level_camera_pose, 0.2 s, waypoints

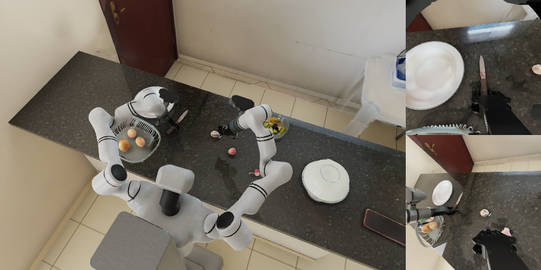R 83 1019 663, -35 88 32, 93 38 -4, 0. L -157 1130 776, 15 96 25, 85 0 -53, 41. Camera 1146, 0 84 54, 100 0 0
R521755416465588532593538496000 L461782444515596525585500447041

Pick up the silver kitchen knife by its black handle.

L461783444515596525585500447035
